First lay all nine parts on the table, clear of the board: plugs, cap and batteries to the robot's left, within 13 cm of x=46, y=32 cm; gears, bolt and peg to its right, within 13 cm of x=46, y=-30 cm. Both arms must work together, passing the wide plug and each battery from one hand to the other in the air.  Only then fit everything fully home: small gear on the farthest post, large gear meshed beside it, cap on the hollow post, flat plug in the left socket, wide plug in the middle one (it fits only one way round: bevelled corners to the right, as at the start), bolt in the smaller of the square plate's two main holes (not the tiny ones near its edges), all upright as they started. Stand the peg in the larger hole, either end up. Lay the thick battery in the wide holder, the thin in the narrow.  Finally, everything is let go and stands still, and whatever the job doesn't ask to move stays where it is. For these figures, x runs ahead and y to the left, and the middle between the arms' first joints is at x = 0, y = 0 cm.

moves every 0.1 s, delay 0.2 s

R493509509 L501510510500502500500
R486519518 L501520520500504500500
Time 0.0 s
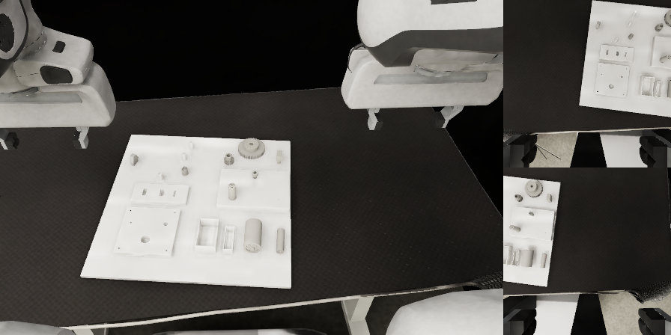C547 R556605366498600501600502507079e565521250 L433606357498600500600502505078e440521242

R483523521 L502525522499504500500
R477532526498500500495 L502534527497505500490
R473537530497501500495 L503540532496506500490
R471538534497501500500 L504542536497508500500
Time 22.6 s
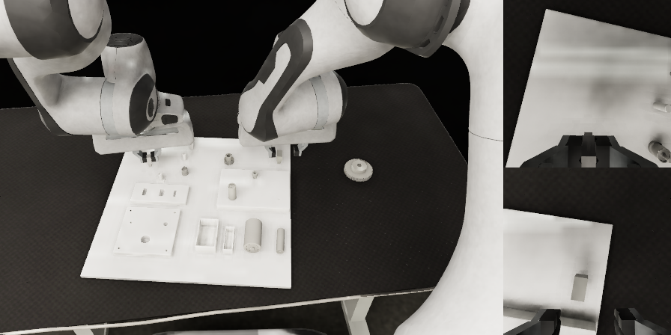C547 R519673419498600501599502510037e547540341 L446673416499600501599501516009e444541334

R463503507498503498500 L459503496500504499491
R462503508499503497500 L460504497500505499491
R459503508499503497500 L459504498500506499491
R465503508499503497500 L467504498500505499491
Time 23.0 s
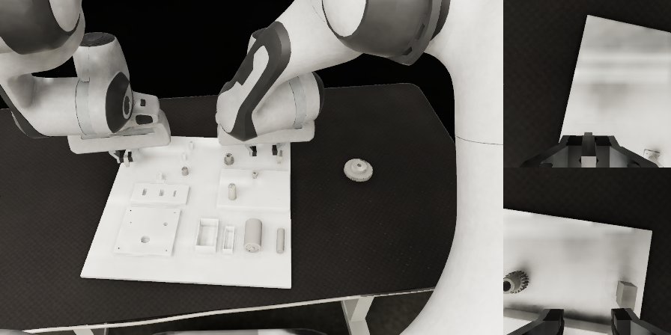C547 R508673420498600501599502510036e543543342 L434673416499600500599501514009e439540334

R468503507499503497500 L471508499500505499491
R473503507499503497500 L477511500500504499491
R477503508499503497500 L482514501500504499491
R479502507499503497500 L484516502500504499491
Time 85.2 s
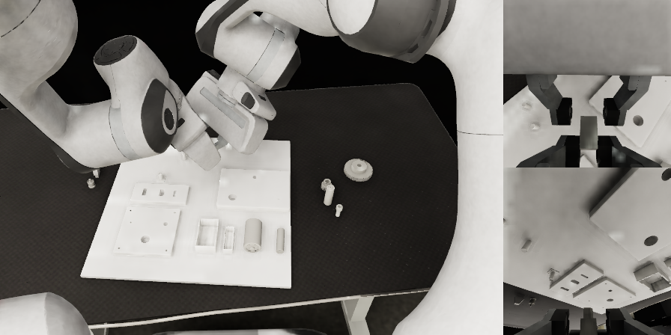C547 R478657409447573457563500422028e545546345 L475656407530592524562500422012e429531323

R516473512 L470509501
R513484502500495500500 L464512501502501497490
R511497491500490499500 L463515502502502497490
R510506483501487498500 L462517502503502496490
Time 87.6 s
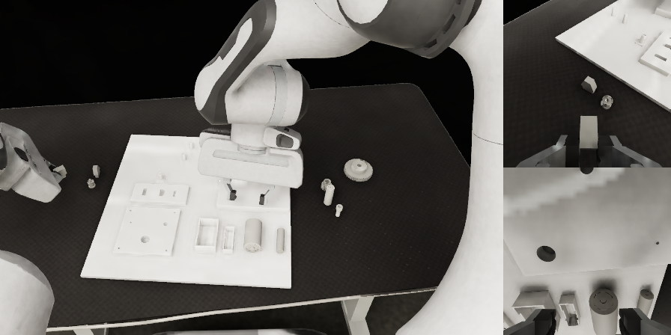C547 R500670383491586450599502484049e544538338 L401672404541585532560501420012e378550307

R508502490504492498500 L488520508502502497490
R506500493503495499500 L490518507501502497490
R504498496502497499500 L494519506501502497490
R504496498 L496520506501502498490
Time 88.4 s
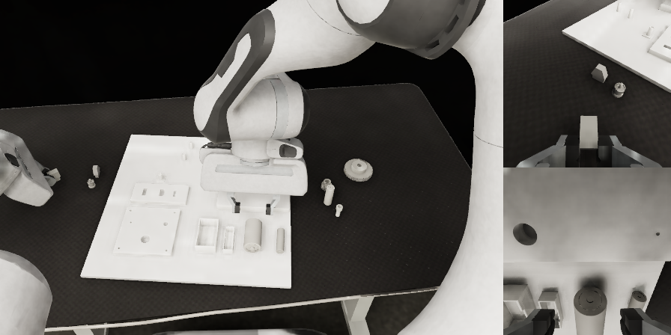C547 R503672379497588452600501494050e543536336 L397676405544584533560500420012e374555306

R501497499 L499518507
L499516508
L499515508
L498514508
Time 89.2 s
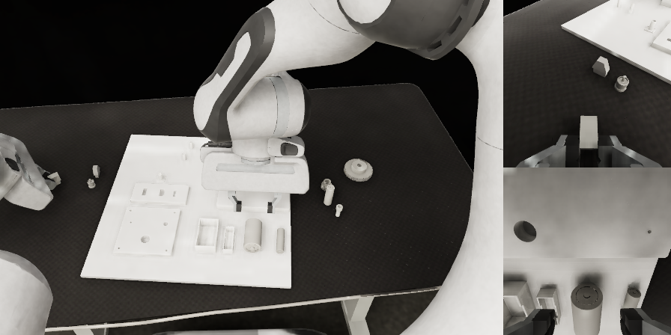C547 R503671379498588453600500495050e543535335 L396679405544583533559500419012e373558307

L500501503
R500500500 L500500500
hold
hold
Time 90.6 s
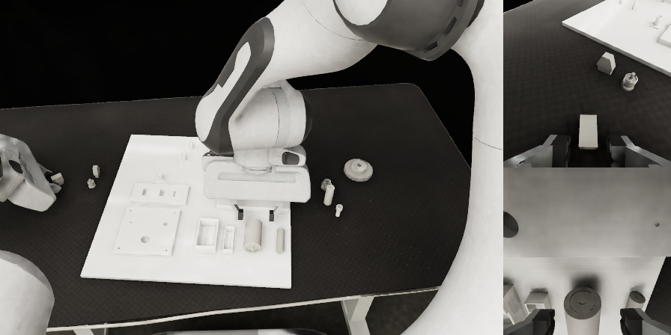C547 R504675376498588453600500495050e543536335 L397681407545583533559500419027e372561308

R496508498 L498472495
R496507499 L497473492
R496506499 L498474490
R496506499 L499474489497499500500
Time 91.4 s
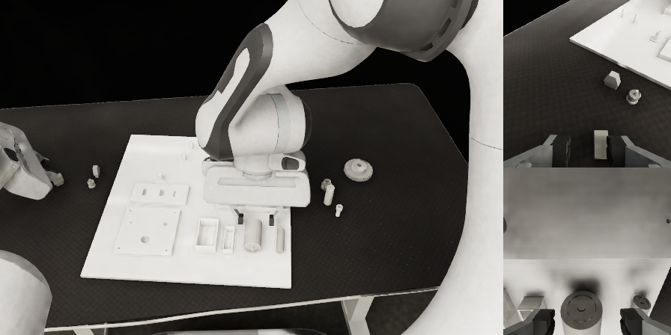C547 R504677375498589453600499495050e542537336 L396674410545582535558503419027e372558307

R496506498 L503485486496499499500
R496505499 L503485486496499499500
R496503500 L501486488497499500500
R497503500 L499488491
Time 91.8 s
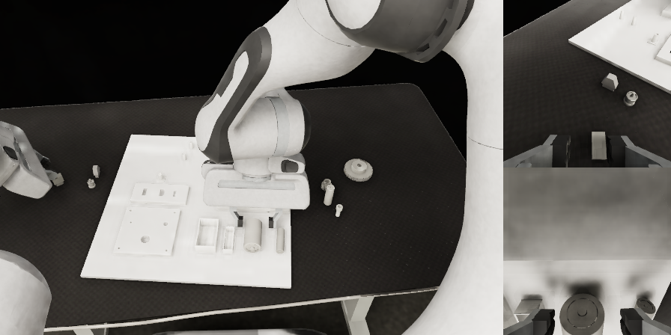C547 R504678375498588453600499495050e542538337 L397673409546582534558502418027e373557306

R497503500 L498492495
R497503500 L499496499
R497502500
R497501501 L501502503
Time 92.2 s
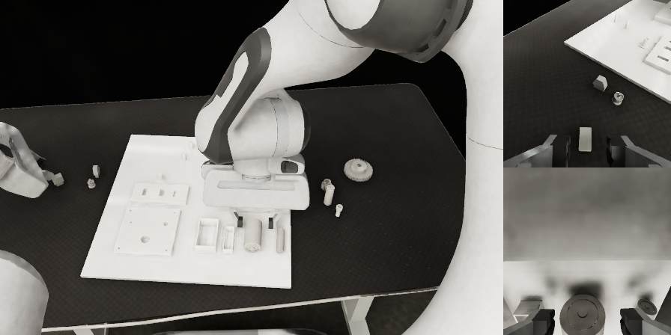C547 R504678375498588453600499495050e542538337 L397670406545583532558500419027e374553304

R498501501 L501503504
R498501501 L501503504
R498501501 L501503504
R498501501 L501503504
R498501501 L500503504
R498501501 L500503504
R498501501 L500503504
R498501501 L500503503
R498500501 L499503503
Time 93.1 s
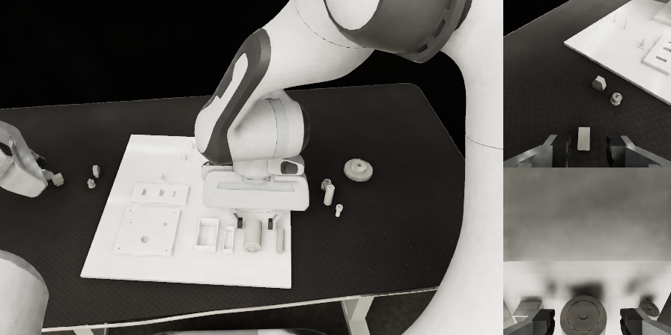C547 R504679375498588453600500495050e542538337 L397669406545583532558500419027e375552304

R498500501 L498502503
R498500501 L498502503
R498500501 L498502502
R498500501
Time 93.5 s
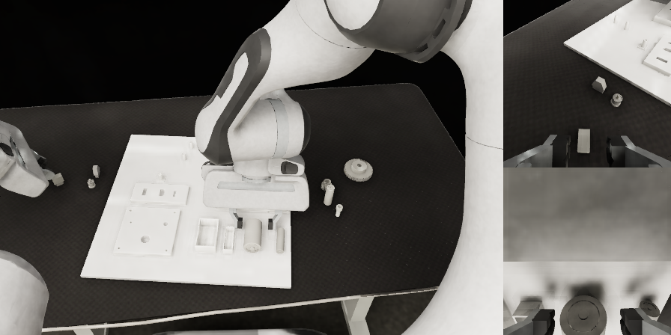C547 R504679375498588453600500495050e542538337 L397670406546583533559500419027e375553304

R498500501
R498500501
R498500501
R498500501
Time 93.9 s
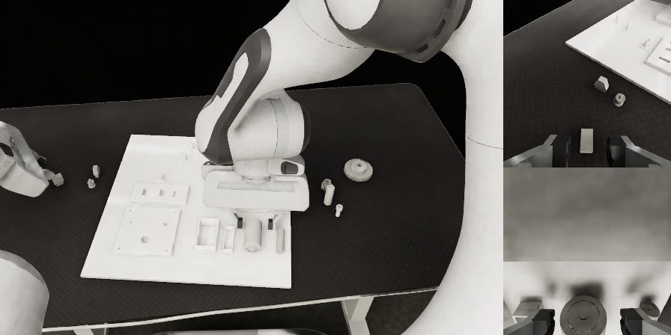C547 R504679375498588453600500495050e542538337 L397670407546583533559499419027e374553304

R498500501500501500460 L514495499500500502500
R498500501500501500460 L528491499499500504500
R500500501500500500463 L533490498498500504500
R502500500500500500468 L542487494497499505508
R504500499500500499468 L544483490495498506508
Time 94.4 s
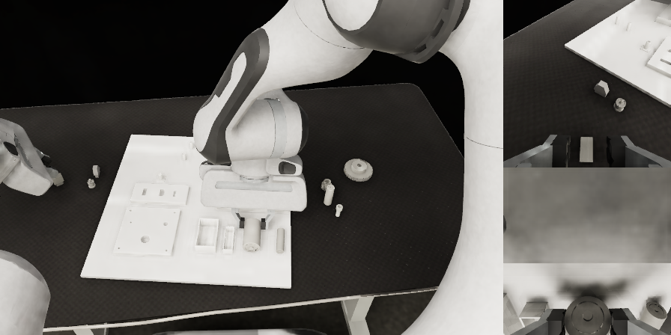C547 R502679375497588453600501495032e542539338 L400670408545583533558501419027e375553306

R504500499500500499468 L545480486494497507505
R504500499 L534481485494497506500
R504500499 L534480484494498507500
R504500499 L535480484495497507500
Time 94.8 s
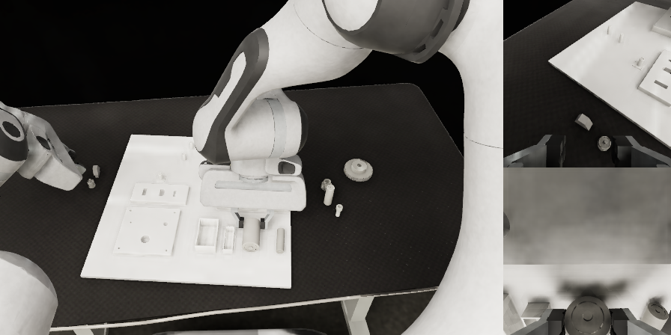C547 R502679375497588453600501495032e542539338 L414669410544584532558501419035e380550311

R504500499 L540480484495497507500
R504500499 L533483484495497507500
R503492501 L534483484495497507508
R502485502500501499490 L535483484495497507508
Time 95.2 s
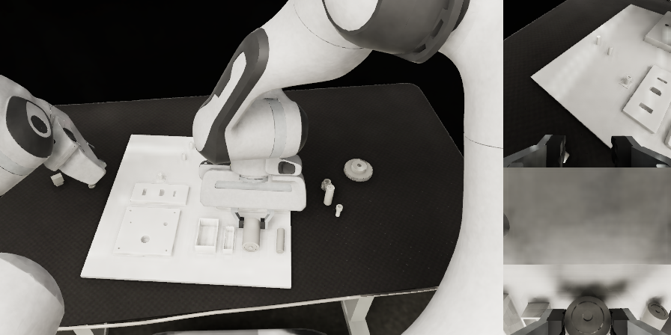C547 R502679375497588453600501495032e542539338 L425665409541586530559500419035e389544315

R501478503500502500490 L537483484495497508505
R500477503 L529486484495497507500
R494474509499507500490 L530485484495497508505
R488473514498511501490 L530485484495496508505
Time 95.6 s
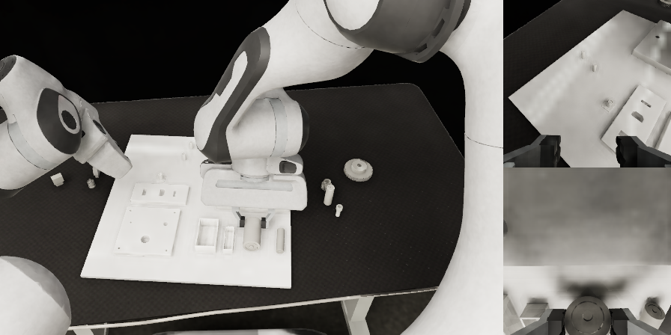C547 R503678375496588453600501494032e542538338 L438662409539588527559499419042e398539318

R484474519497515501490 L534484484495496509500
R485477516497512501490 L526486484496496508500
R484479518497513501490 L528485484496496508505
R482481519496514501490 L529485484496496508505
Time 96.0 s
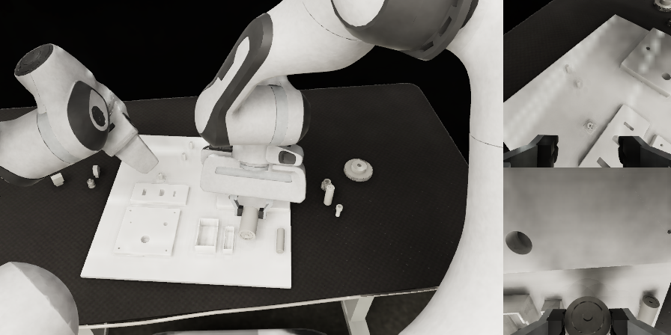C547 R501674379491588453599502485032e543538337 L450659408535590525559499419045e408535320

R479481522496516501490 L532484484496496508500
R482485518496513501490 L525486485496497507500
R479485522496515502490 L527485485496497507500
R477485525495518502490 L527485485495496507500
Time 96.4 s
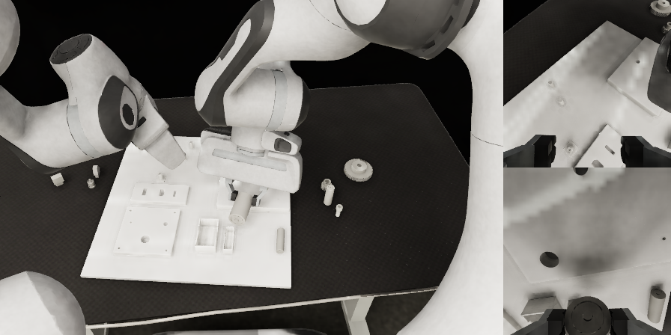C547 R498670385484587453596502471032e544538338 L462656407531592523560500420049e419531321

R477485524495517502490 L523486487495496507500
R474483529494519502490 L513488489496497506500
R471481533494522503490 L502490492497498505500
R476484526495517503490 L493493493498498504500
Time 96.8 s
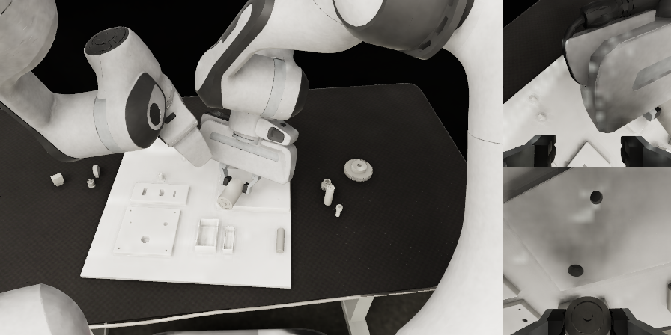C547 R493667392474585454589502454032e544540340 L474653405527594521561500421049e428529320

R476484525495516503490 L488495493498497503500
R477484523495515503490 L489496493498498503500
R476484523495515503490 L491496492498498503500
R479485518496512502490 L493495492498498503500
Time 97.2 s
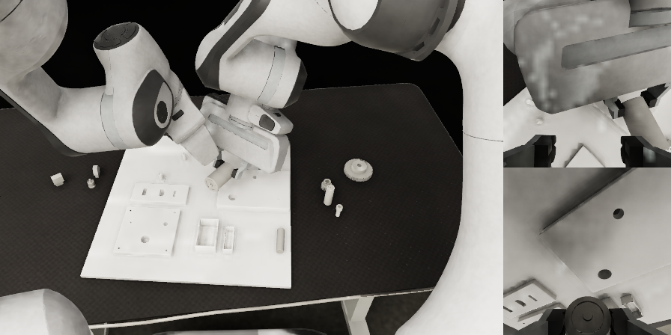C547 R489665399465583456580502440032e544542342 L474652405526594521561500421049e430528319

R481486515496510502490 L494496493499499503500
R482486513496509502490 L496497494
R483486512496508502490 L497500494
R483486511497507503490 L499501496
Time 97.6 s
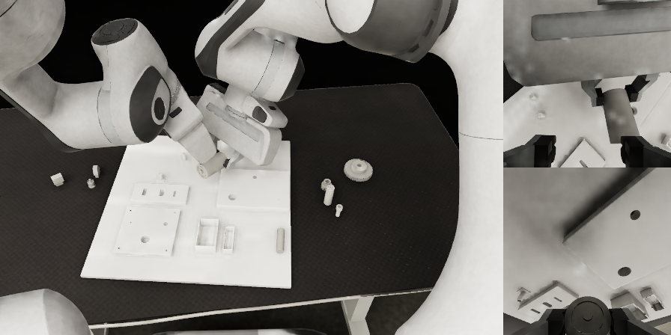C547 R485663405459582459572502431032e544543343 L472651405524595520563500422049e431527318

R484487510497507503490 L500502498
R485487509497506503490 L501502501
R485487509497506502490 L501501502
R485487508497506502490 L501501503
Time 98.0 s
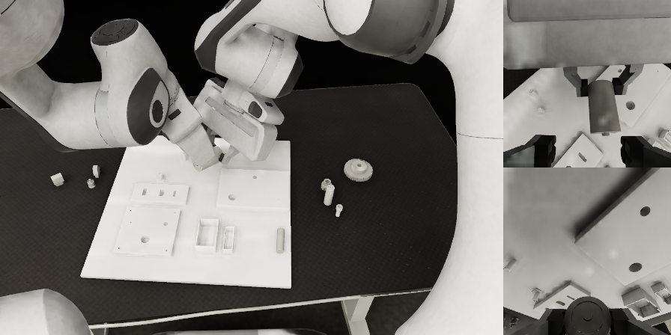C547 R483662408456581461567501426032e544544344 L471651403523595520562501422049e431526316

R486488506498504502490 L501501502
R488489504498503502490 L501501502
R489489502 L502501502
R489490502 L502501502
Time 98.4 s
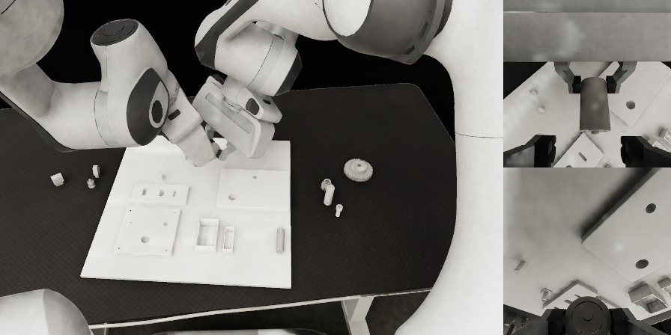C547 R482661410454580462564500423032e544545344 L471651403523595520562501422049e431526316

R489490502 L502501502
R490490502 L502501502
R491491501 L502501502
R495493500 L501501502
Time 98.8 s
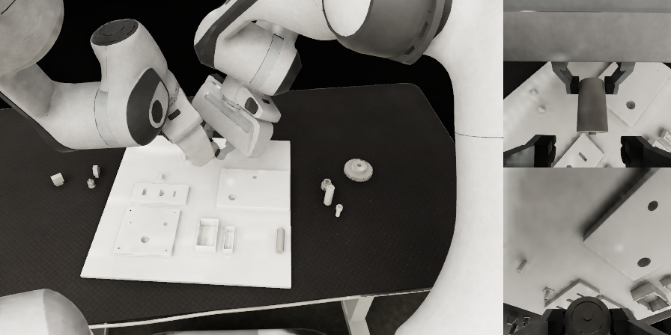C547 R481660410453579462563500422032e544545344 L471651403523595520562501422049e431526316

R498496500 L501501502
L501501502
L501501502
L501501501
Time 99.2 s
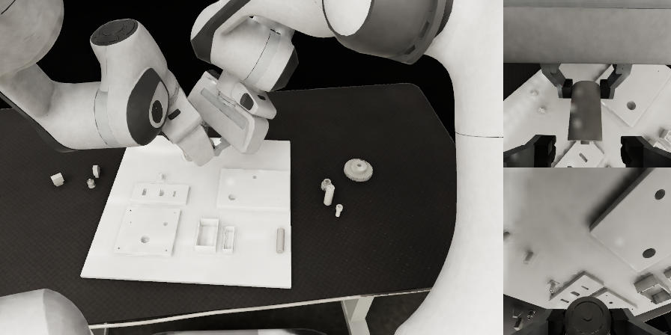C547 R479659410452579462563500422032e544545344 L471651403523595520562501422049e431526316

L501501501
L501501501
L501501501
L503507504499500500500
L505511506
L505511506
L505512506
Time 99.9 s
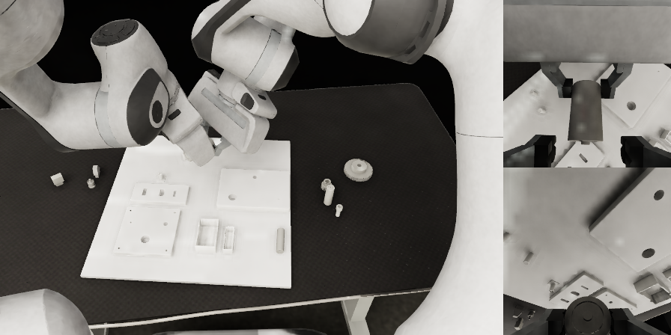C547 R479659410452578461563500422032e544545344 L472651403523595520562501422049e431526317

L504511505
L502510504
L502509503
L502508503
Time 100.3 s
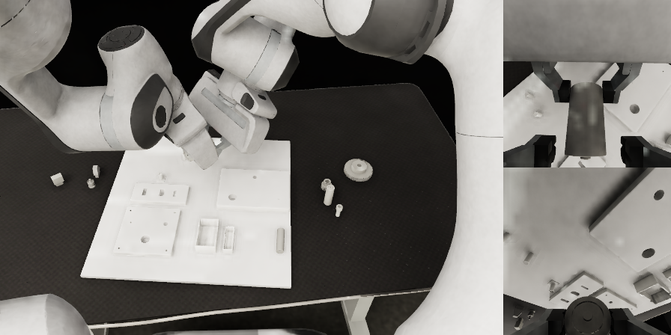C547 R479659410452578461563500422032e544545344 L473655405523595519562501422049e431528320

L502506503
L502505503
L501503503
L500502503
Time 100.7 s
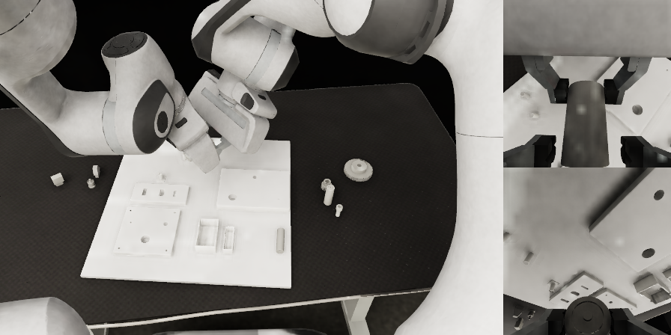C547 R479659410452578461563500422032e544545344 L473658405523595519562500422049e431530323

L500500502
L500500502
hold
L500499502
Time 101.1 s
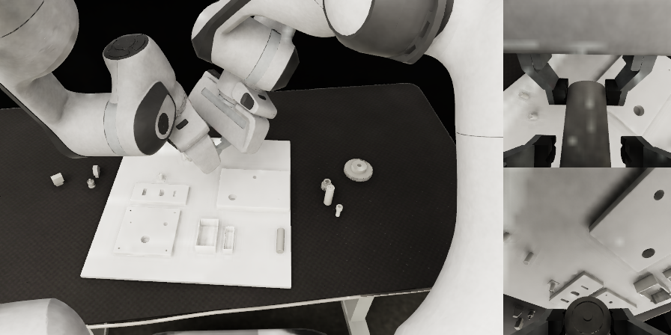C547 R479659410452578461563500422032e544545344 L474658405523595519562500422049e431531323

hold
hold
hold
hold
hold
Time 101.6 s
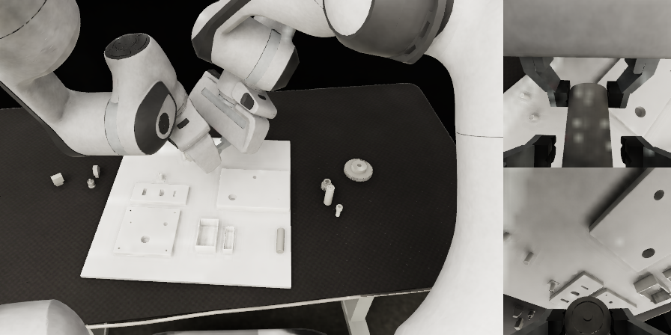C547 R479659410452578461563500422032e544545344 L474658406523595519562501422049e432531324

L499498499
L499498499
L499498499
L499498499
L499498499
L499498499
L499498499499500500460
L499498499499500500460
L499498499499500500466
L499498499499500501468
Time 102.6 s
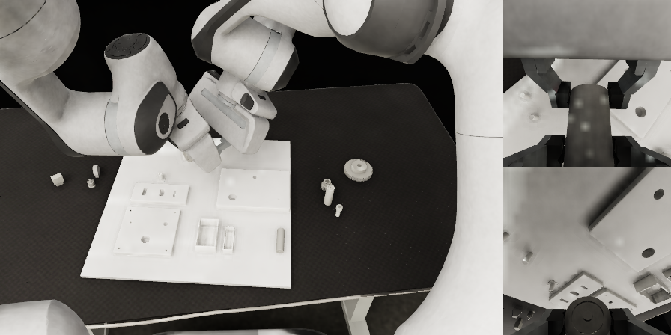C547 R479659410452578461563500422032e544545344 L474658406523595519562501422033e432531324

L499498499499500501468
L499498499499500500468
R501500500500499500518 L499498499
R501500500500499500518 L499498499
R501500500500499500517 L499498499
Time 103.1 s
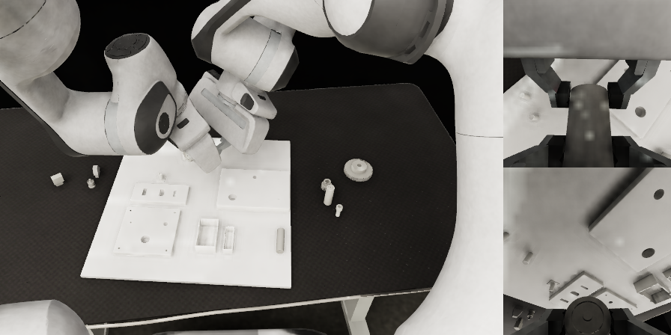C547 R479659410452578461562500422032e544545344 L474658406523595519562501422032e432531324

L499497499
L500498499
L501498499
L501499498
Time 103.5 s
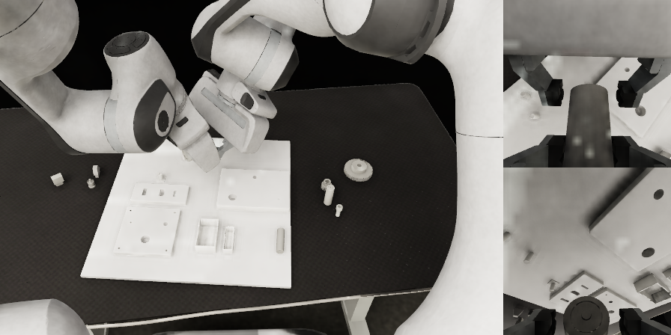C547 R479659410452579461562500422048e544545344 L473658406523596518563500422032e432531323

hold
R506492504
R511483509 L499500498
R516475513 L485504495
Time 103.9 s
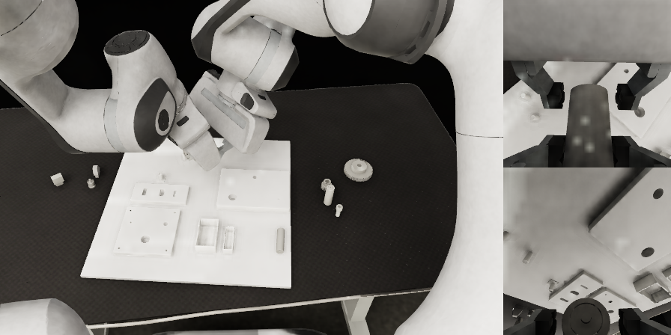C547 R479659410452578461563500422048e544545344 L474658406523596518562500422032e431530323

R518470516 L471508492501500499490
R515476515 L470508492
R516490503501496499500 L463509491503501498490
R517504492502491499500 L461510491504502497490
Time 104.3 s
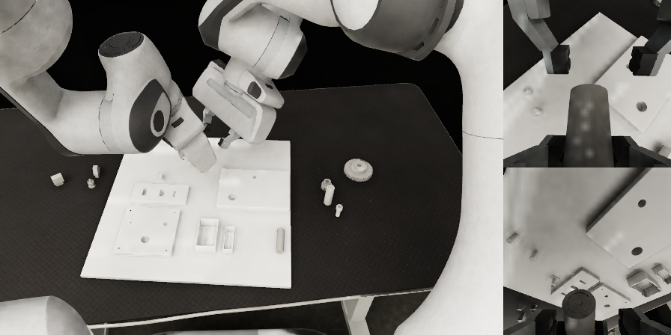C547 R483652412452578461563500422048e545542342 L470658405523596518563499422032e429530323

R518514482502487498500 L459512490504502496490
R515514484501490499500 L471511493504501496490
R518514480502489499496 L471513494504501495490
R521514478503486498500 L472515495504501495490
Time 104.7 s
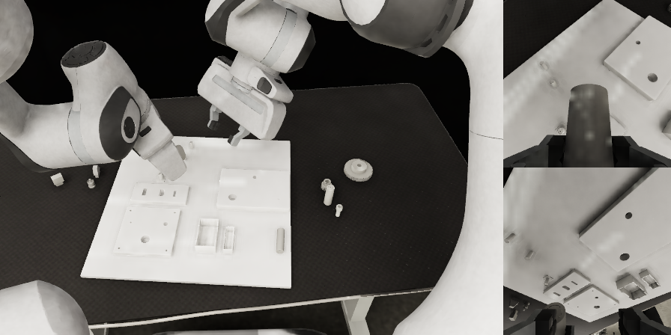C547 R487652410455579459569501427048e547541341 L457660402524595519562500422032e422530320

R525515474503484498500 L467518495504502494490
R520510480503488498500 L476516498504501494490
R520510479503488499500 L474517498504501494490
R522512478504486498500 L472518498505502494490
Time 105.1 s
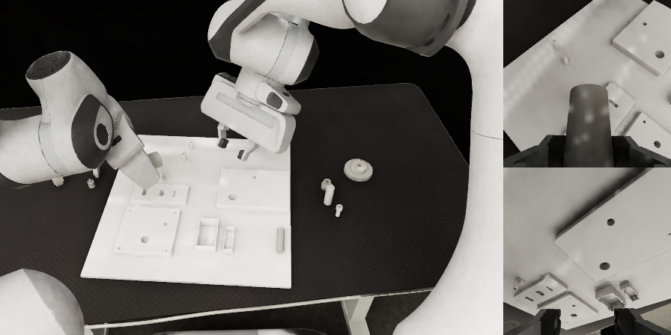C547 R492657403462580454578501438041e547540341 L446662399525595520562500421032e415530318

R525515475504484498500 L467518497505502494490
R520512481504489499500 L476516499505502494490
R520513481504488499496 L474516498505502494490
R522514479505487498500 L473517498505502494490
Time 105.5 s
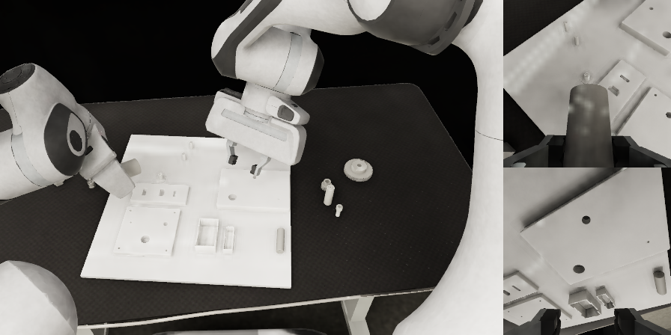C547 R498661396470581450586501449041e547538339 L435665396528594521561499421032e406533316

R525516476505484498500 L467517497506503494490
R519512482505488499506 L476515499505502495490
R519513481505488499500 L474516499505502495490
R520514480505486499500 L473516499505503494490
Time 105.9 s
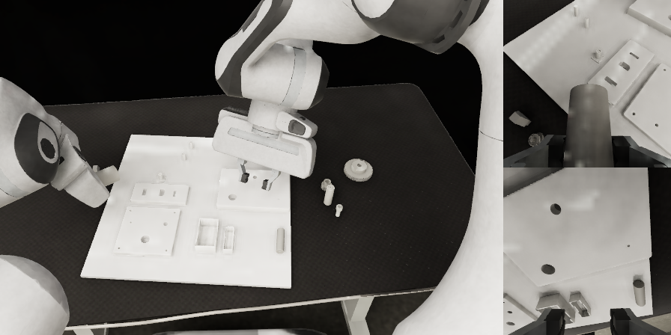C547 R504665389478582448592501462035e548537338 L424668394530593522561499421032e397536313

R522515478505485498500 L470516500505503494490
R518512482505488498500 L475514502505503494490
R517511484505489499496 L478516505504502494490
R515510486505489499500 L483517507504502495490
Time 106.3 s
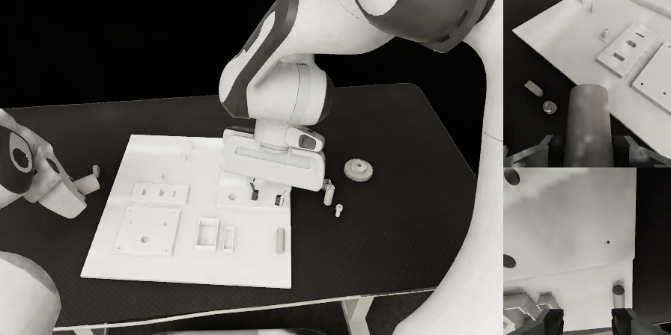C547 R510670382485584447597501475037e548536337 L414670391532592524560500420032e390539308

R514509487505489499500 L487518509504502495490
R512508489504491499505 L489518509504503496490
R510507491504492499500 L489518507504503496490
R508505495504494499500 L491517507503502497490
